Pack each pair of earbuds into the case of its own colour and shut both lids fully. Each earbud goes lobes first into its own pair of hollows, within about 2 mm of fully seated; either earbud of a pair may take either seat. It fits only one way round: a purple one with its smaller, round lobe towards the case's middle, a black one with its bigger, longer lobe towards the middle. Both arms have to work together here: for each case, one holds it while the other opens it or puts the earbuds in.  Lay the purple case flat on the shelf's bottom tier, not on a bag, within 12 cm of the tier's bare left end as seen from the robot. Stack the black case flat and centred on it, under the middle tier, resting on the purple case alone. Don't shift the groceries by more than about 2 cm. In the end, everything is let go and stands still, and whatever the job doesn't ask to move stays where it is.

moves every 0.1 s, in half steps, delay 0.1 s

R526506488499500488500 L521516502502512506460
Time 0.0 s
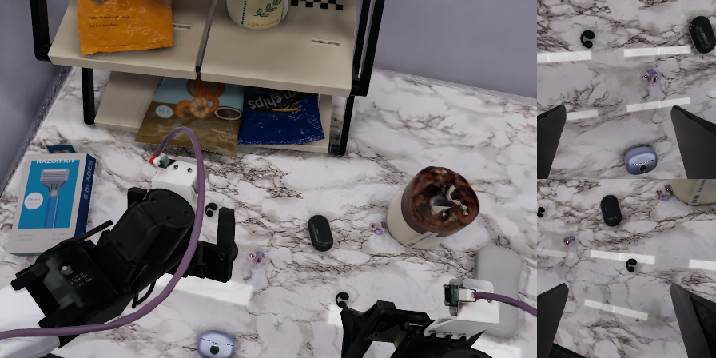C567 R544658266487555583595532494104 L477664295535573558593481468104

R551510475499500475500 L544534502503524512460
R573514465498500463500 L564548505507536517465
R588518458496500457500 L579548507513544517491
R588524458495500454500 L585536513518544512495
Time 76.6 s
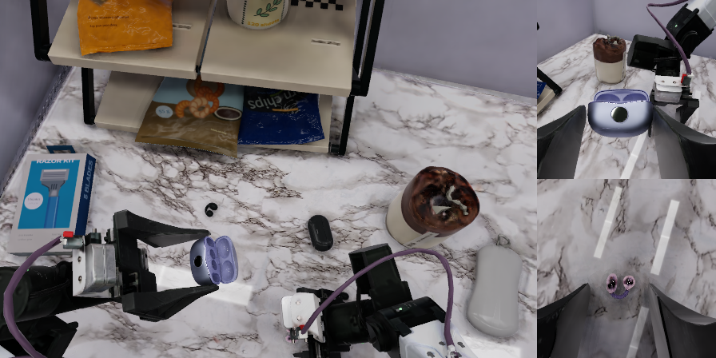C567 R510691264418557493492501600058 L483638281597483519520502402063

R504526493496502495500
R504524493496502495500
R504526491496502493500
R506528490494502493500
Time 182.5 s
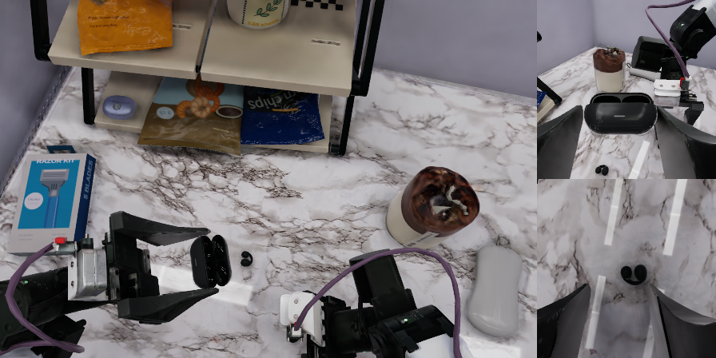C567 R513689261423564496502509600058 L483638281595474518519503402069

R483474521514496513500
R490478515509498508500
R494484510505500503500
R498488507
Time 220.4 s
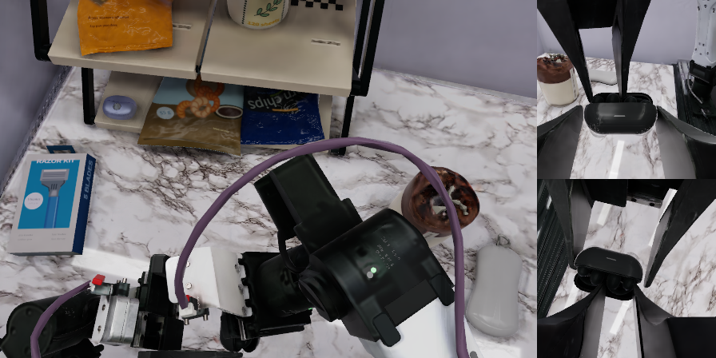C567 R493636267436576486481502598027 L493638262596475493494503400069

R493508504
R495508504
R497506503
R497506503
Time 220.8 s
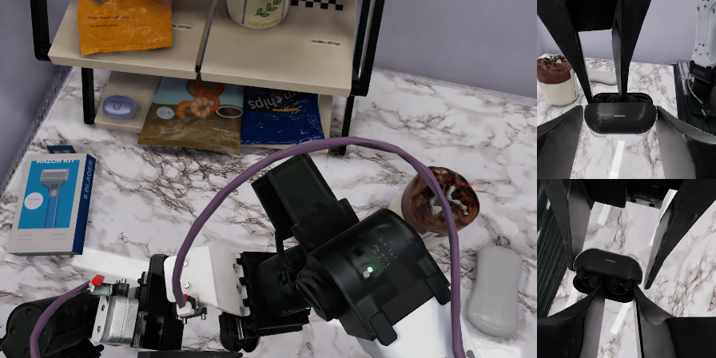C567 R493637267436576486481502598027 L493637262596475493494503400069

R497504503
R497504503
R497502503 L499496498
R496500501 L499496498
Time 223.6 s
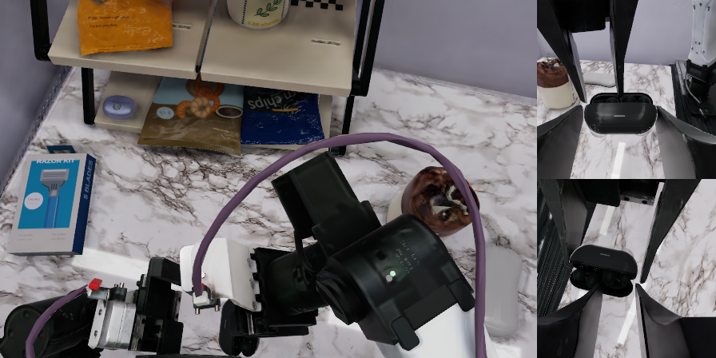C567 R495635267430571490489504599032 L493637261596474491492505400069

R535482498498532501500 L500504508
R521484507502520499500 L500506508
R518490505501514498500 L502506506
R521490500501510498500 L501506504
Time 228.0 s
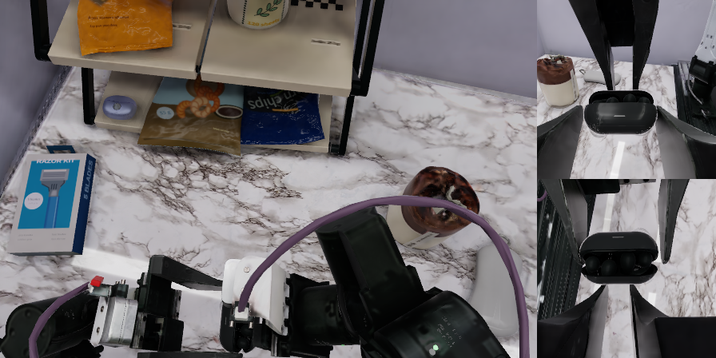C567 R498640263423564502506505600021 L493637262596474494494503400069

R491460498
R509466495
R521468492
R516476491
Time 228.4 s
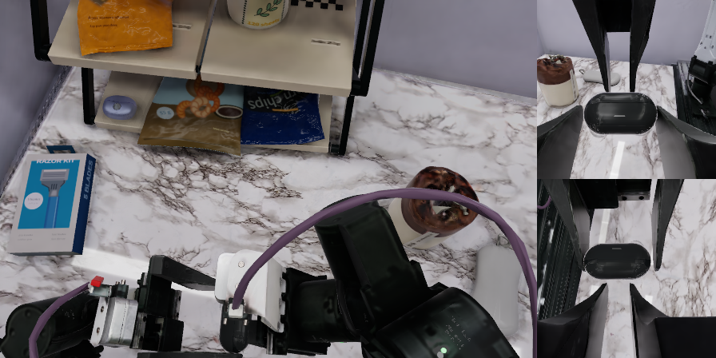C567 R498635264423563502506504600021 L493637262596474493494503400069

R510480493
R500486492
R496486493
R495486495504496505500
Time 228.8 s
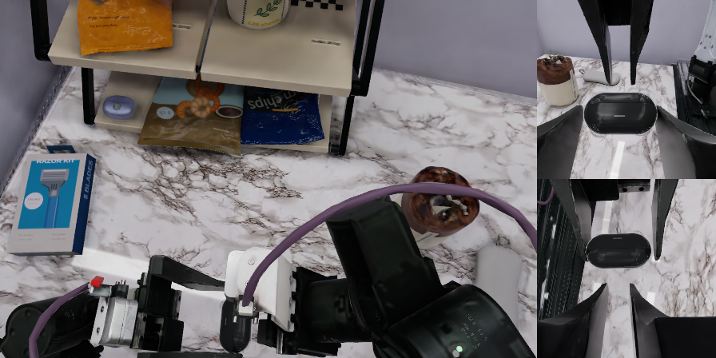C567 R500634264423564502507505600021 L493637262596474493494503400069

R495484495504496505500
R495486497504498505500
R497486497
R498488499
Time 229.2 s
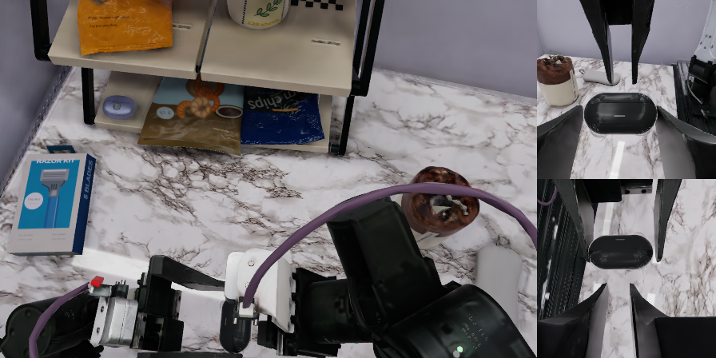C567 R499634263423563501506505600021 L493637262596474493494503400069

R498490499
R500490500
R500492500
R500492500
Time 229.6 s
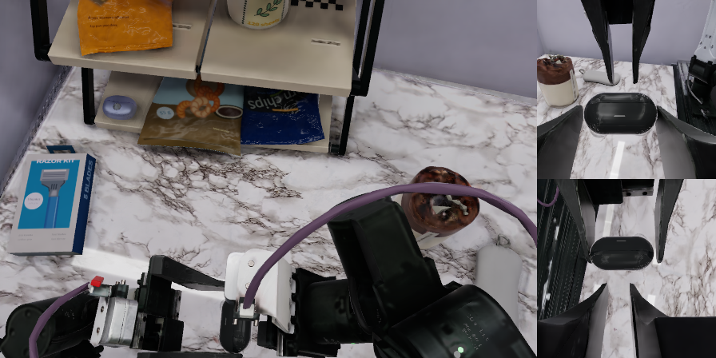C567 R499634263422563501505505600021 L493637262596474493494503400069

R500494500
hold
hold
R499502502
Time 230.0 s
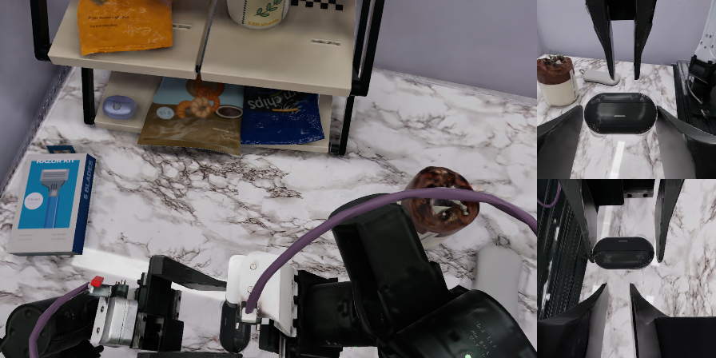C567 R499632263422562502505504600021 L493637262596474493494503400069

R499502502
hold
hold
hold
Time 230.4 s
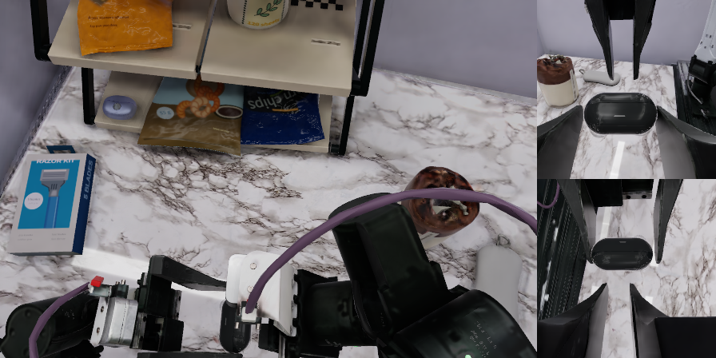C567 R499632263422562502505503600021 L493637262596474493494503400069

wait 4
R525488499 L479508523501488502490
R547474497 L461516544499476504490
R555468495 L454520550500472506490
R543474490 L446530557498466509490
R522490481495494497500 L444540560497464511490
R508502477493494498500 L450542558495466512490
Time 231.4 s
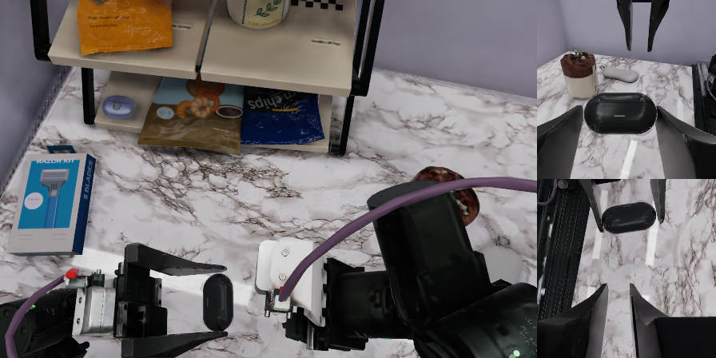C567 R506628265422562506508501600021 L487637269597475506508505400069

R505502482493494498500 L447544563493462512490
R504502486494496500500 L446544565493462512490
R502500487494496500500 L447542561493464512490
R502502491 L444544566493462512490
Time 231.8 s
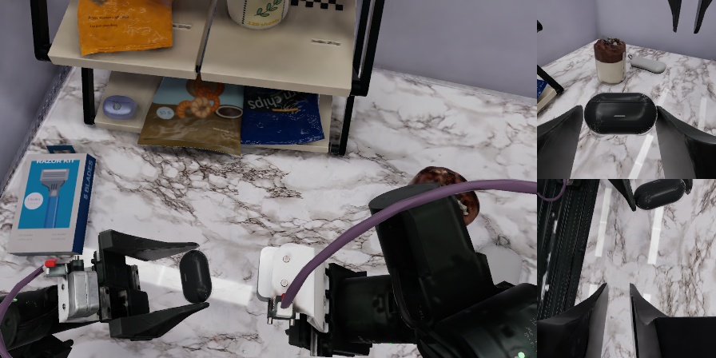C567 R506628264422562504506502600021 L478641278595479523525504403069

R503502495 L444544566491460513490
L449544560493462510490
R501504502 L443544562493460510490
R499504504 L439544565493460510490
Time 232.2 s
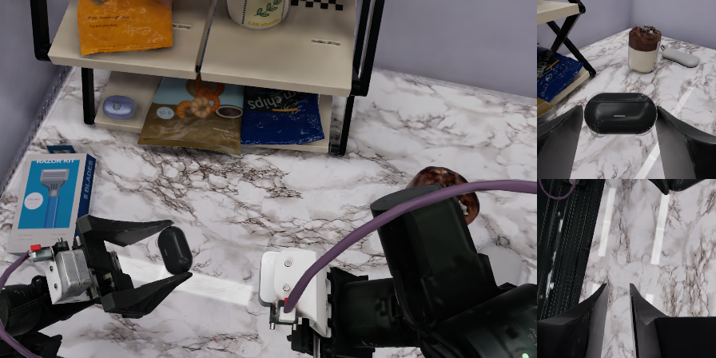C567 R506627262422562502505504600021 L471644287590483540541504409069

R499504504 L443540562493462510490
R499504504 L441540564492460509490
R499502504 L440542567490460509490
L443538562492462509490
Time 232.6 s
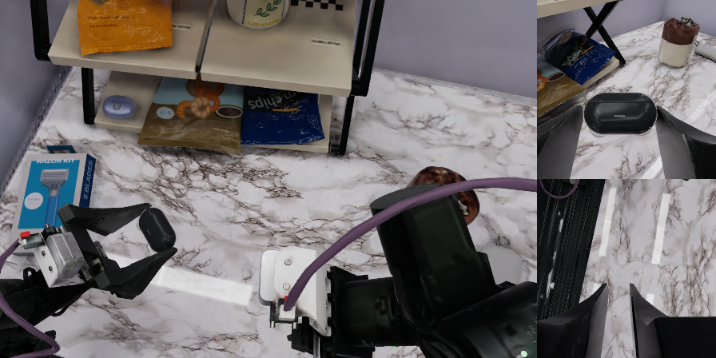C567 R506628263422562501505504600021 L463648296582487556557503418069

L440534567494460508490
L439528569496458509490
L441518564500462508490
L437508570502460508490
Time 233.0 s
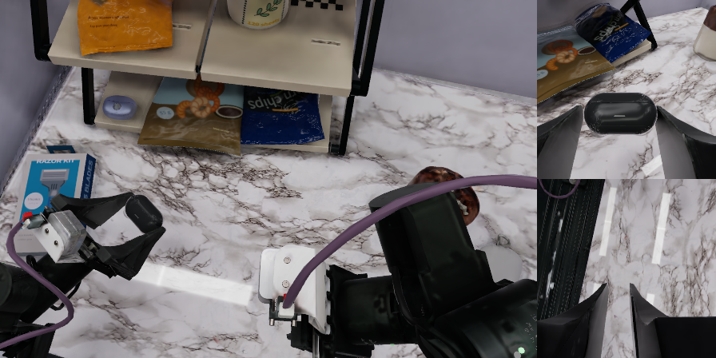C567 R506628263422562501505504600021 L455657304571496571571499429069

L436498576506458507490
L442492573508462506490
L438492576508460506490
L433488577508458506490
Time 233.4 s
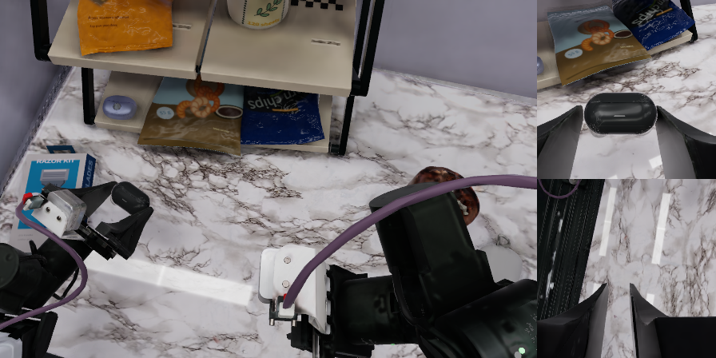C567 R506628263422562501505504600021 L447662313557504582582498443069

L438482574510462506490
L435484577510460506490
L433488579510458506490
L438486574510460506490
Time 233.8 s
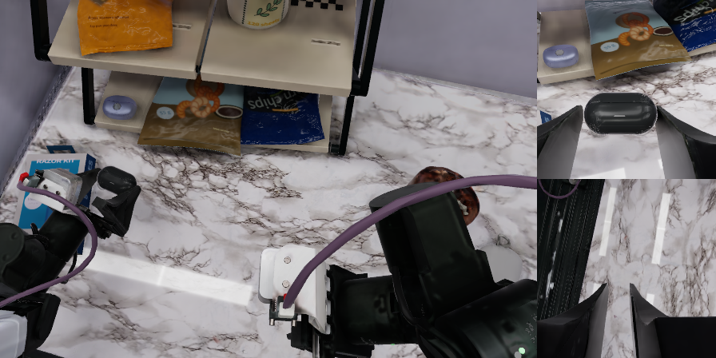C567 R506628263422562501505504600021 L439666322541508591591499459069

L438486580510460506490
L439482584510462506490
L442482583510466506490
L454484588509472504490
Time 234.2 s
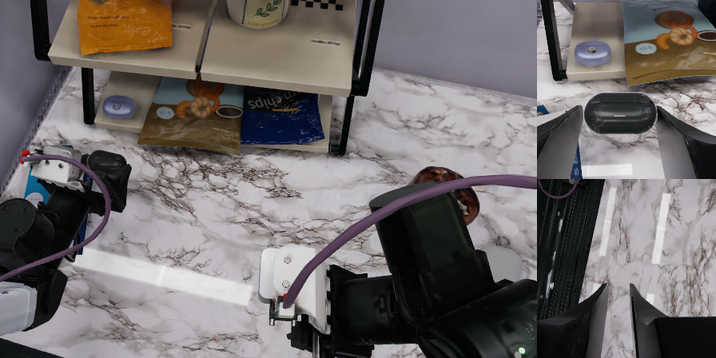C567 R506628263422562501505504600021 L432669333525512596597501475069

L466486591509478504490
L477484571511484503490
L486484568511490501490
L491486565511494501490
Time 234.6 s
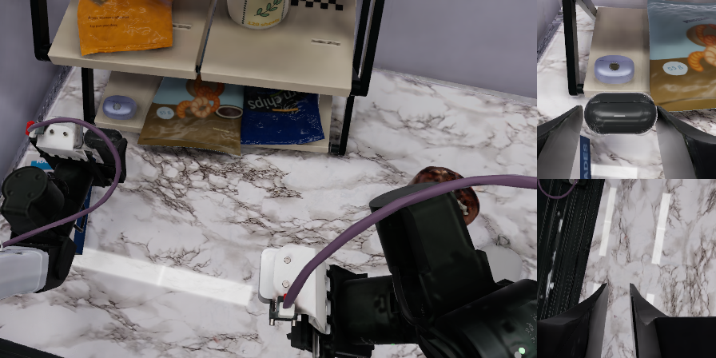C567 R506628263422562501505504600021 L429672345515513598599502484069

L499480575511496501490
L499482575511496501490
L500482565511496501490
L499490556507498502490
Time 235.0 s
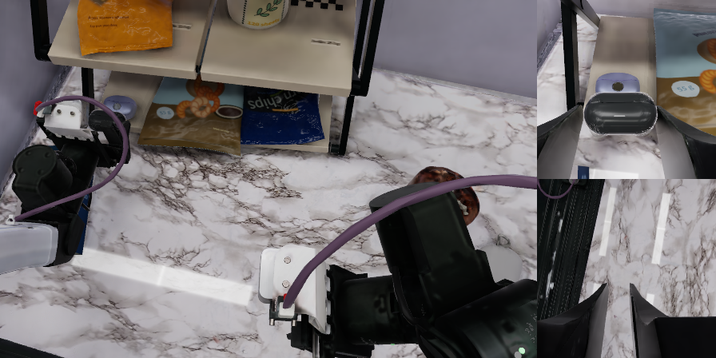C567 R506628263422562501505504600021 L429671354514511598599502485069

L498492538
L499492534
L501492531
L500492535
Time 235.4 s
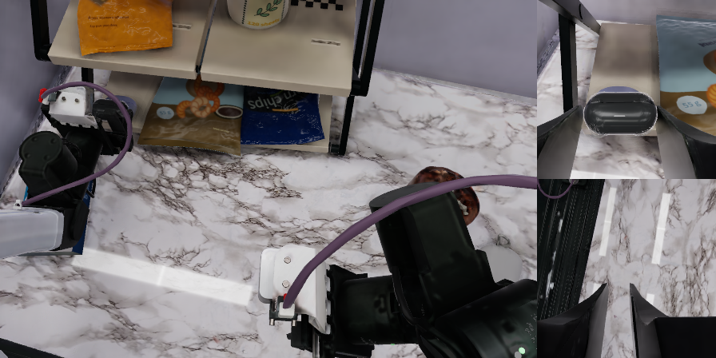C567 R506628263422562501505504600021 L430672359514510599599502486069

L500492529
L498492523
L498490523
L499490527
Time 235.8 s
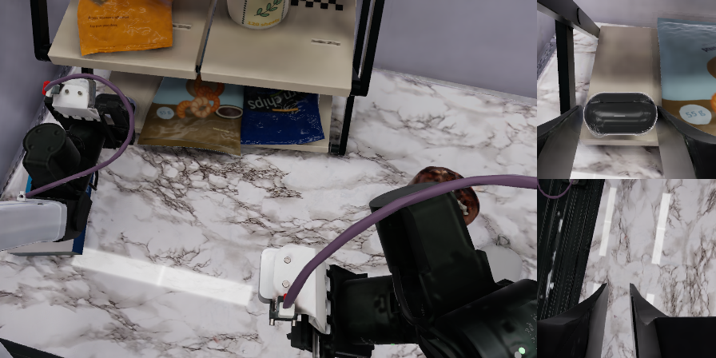C567 R506628263422562501505504600021 L430672363514510599599502486069

L500492529
L499492527
L499492519
L498492513
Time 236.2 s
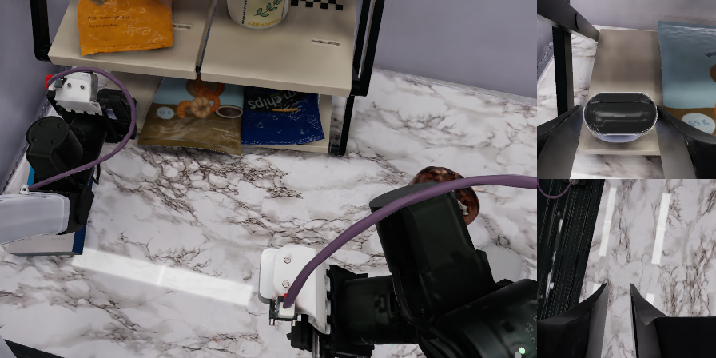C567 R506628263422562501505504600021 L430672365514510599599502486069

L498490509
L498490509
L498490509
L498490509
L498488509
L498488507
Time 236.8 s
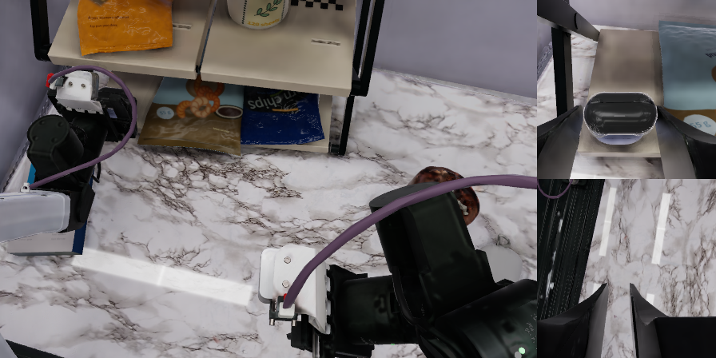C567 R506628263422562501505504600021 L430673366514510599599503486069

L499490504
L499494502
L499496502
L501496502
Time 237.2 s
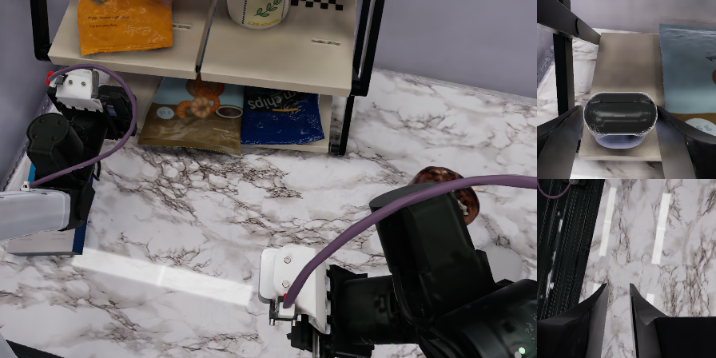C567 R506628263422562501505504600021 L430672367513509599599504486069

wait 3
L499504498
L499510496
L498512494
L498516492
L498516492
L498520492
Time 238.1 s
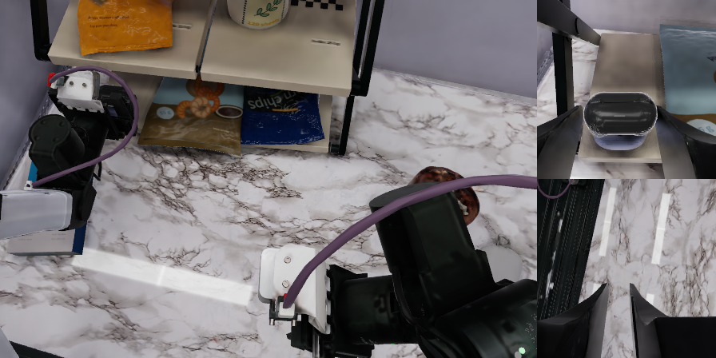C567 R506628263422562501505504600021 L430672367513508599599504486069

L498524492
L497520490
L497514490
L497510490
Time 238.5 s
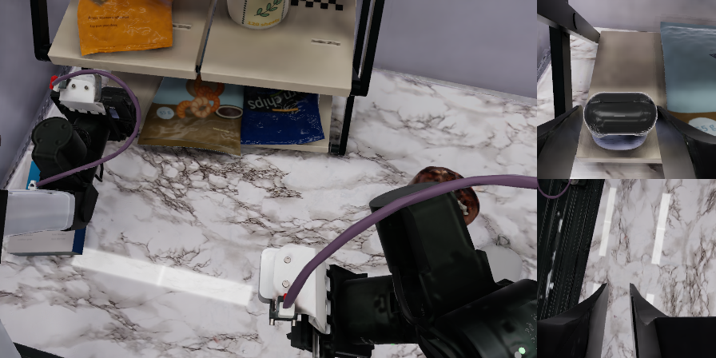C567 R506628263422562501505504600021 L430674367513508599599504486069

L497508490
L497510490
L497512490
L497510490
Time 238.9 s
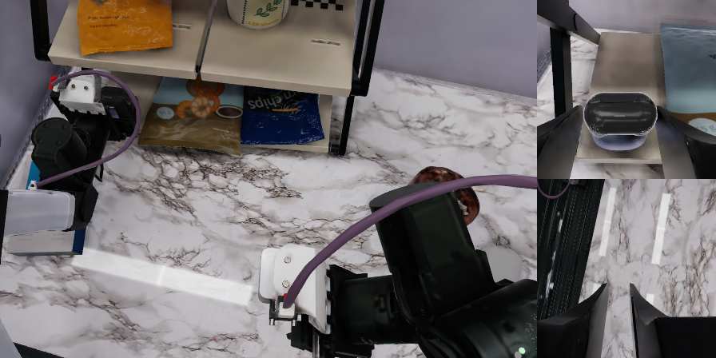C567 R506628263422562501505504600021 L430674367513508599599504486069

L498508492
L497502497
hold
hold
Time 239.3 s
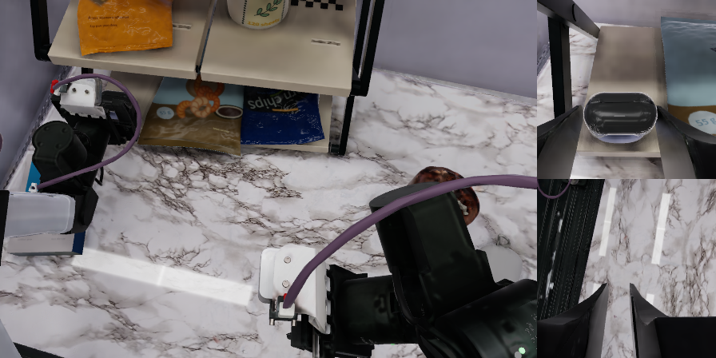C567 R506628263422562501505504600021 L430676366513509599599504486069

hold
L500498500502500499514
L500498500502500499512
L500498500500500500511
hold
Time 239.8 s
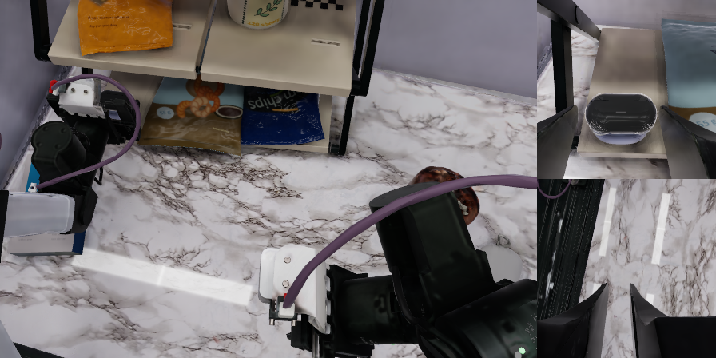C567 R506628263422562501505504600021 L430675366513508599599504486079

L500504500
L500504500
L500504492
L498502486
L498500478
L497492476
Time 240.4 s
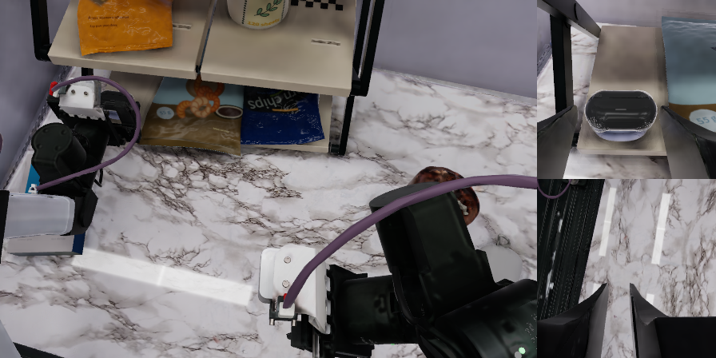C567 R506628263422562501505504600021 L430677365513509599599504486080

L497478476
L497468476
L496464472506500498500
L496464470506500498500
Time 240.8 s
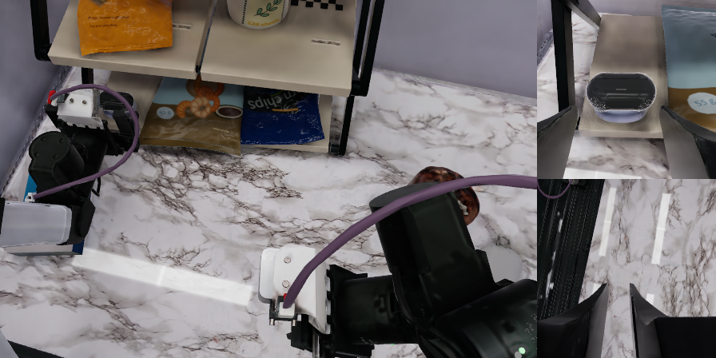C567 R506628263422562501505504600021 L429677361513511598599503486080

L495460460506500498500
L496458455506500498500
L495460454506500498500
L498466471506500498500
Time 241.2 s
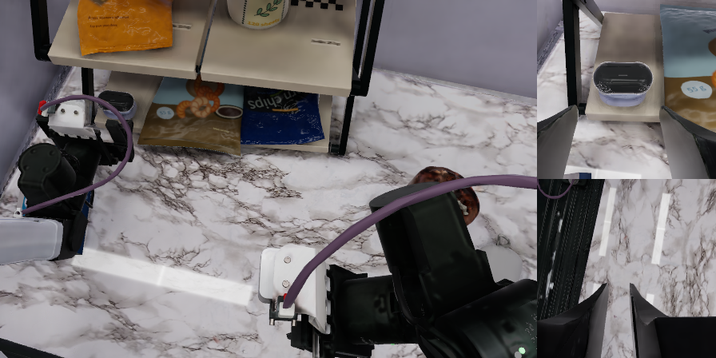C567 R506628263422562501505504600021 L428674354513511599599503487080

L497474476
L498482480
L497484476
L498480480
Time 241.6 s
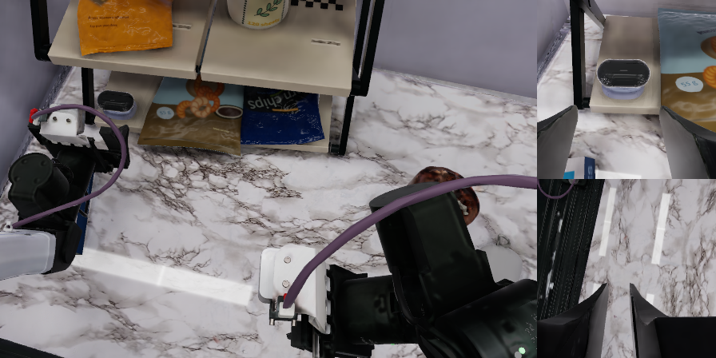C567 R506628263422562501505504600021 L427671350513510599599503487080

L499480482
L499482482
L498486480
L499488484
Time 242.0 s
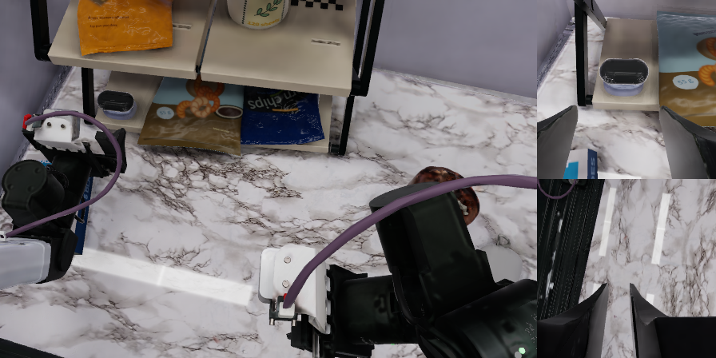C567 R506628263422562501505504600021 L427669347512508599599503487080

L501494487
L502500493
L503504495
L503504495
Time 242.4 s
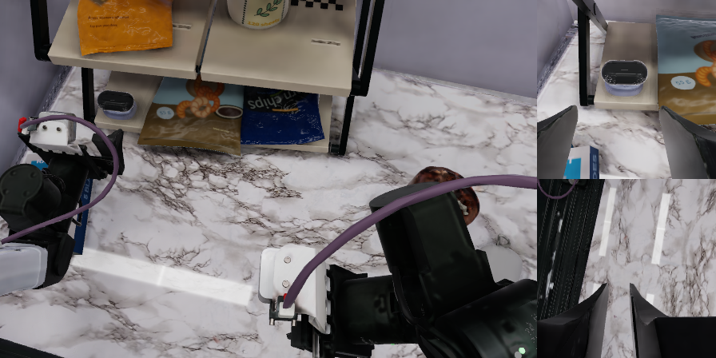C567 R506628263422562501505504600021 L427667346512507599599503487080

L503504495
L501504498
hold
hold
hold
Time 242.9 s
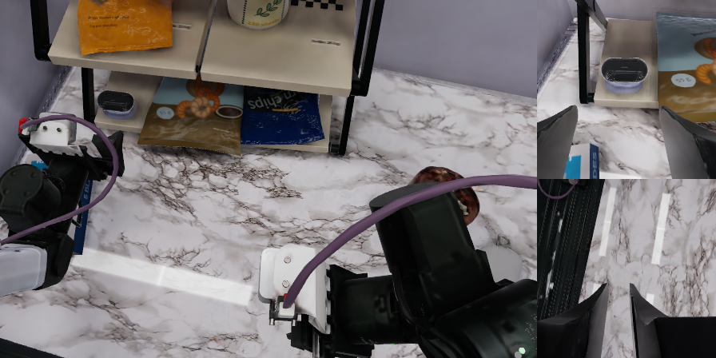C567 R506628263422562501505504600021 L427668345512509599599503487080

hold
hold
L502496499
L502496499
hold
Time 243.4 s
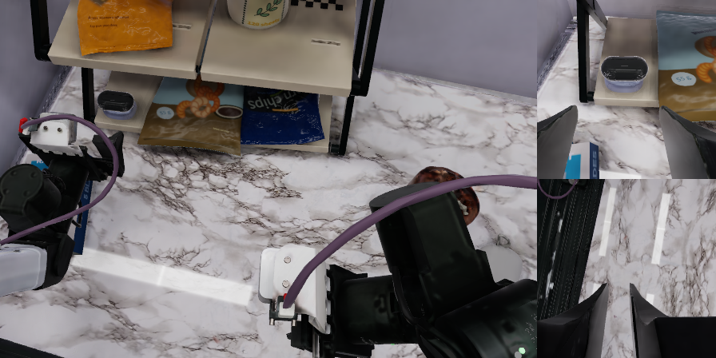C567 R506628263422562501505504600021 L427668345512509599599503487080

hold
hold
hold
hold
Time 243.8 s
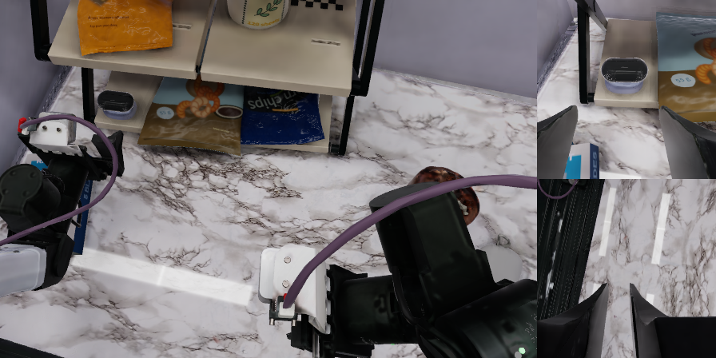C567 R506628263422562501505504600021 L427667345512509599599503487080

hold
hold
hold
hold
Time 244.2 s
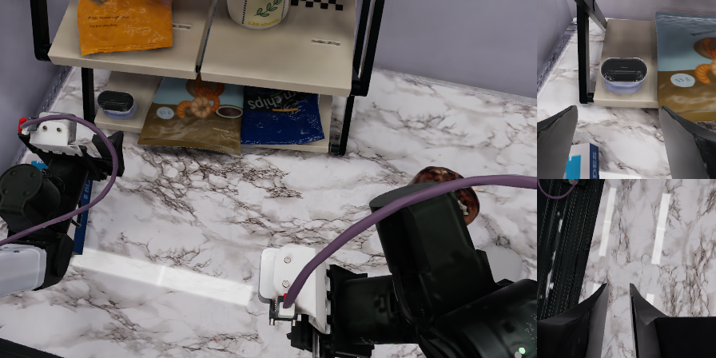C567 R506628263422562501505504600021 L427667345513509599599503487080

done
